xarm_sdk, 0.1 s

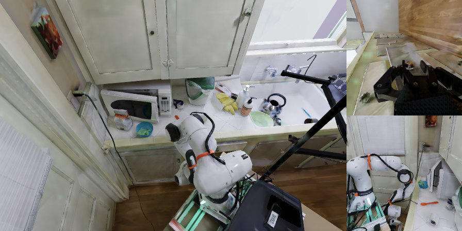R 67 -266 -295, -47 -81 -35, 23 27 -94, 53. Camera -25 336 1051, 41 -47 -78, -75 -66 0
arm.set_servo_cartesian([67.4, -266.2, -294.8, -110.4, 3.7, 148.3])
arm.set_gripper_position(508)

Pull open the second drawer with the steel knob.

arm.set_servo_cartesian([67.0, -275.9, -290.2, -108.8, 4.2, 148.9])
arm.set_gripper_position(504)
